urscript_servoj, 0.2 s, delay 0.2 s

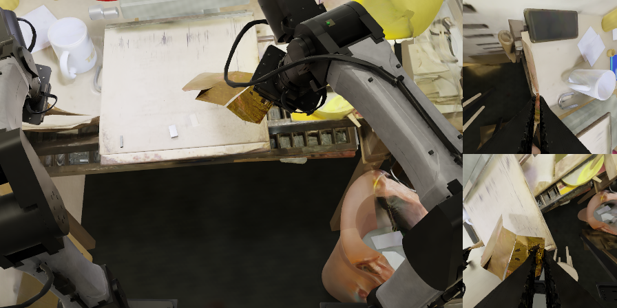R joints 29 94 95 -69 -2 53, 323 -37 217, 31 22 -93, -35 -88 -33, 13. L joints 22 98 76 -44 -7 -62, 370 401 125, 34 27 -90, 94 -14 31, 8. Camera -114 7 854, 46 3 -89, 2 -100 -2
servoj([0.5125, 1.6466, 1.6614, -1.1977, -0.0384, 0.9334]) # right
rq_move(219) # right
servoj([0.3753, 1.7053, 1.3304, -0.7613, -0.1299, -1.0779]) # left
rq_move(232) # left

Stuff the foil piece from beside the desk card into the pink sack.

servoj([0.5114, 1.6534, 1.6693, -1.2001, -0.0409, 0.9357]) # right
rq_move(255) # right
servoj([0.3951, 1.6456, 1.3386, -0.7711, -0.0959, -1.0539]) # left
rq_move(255) # left
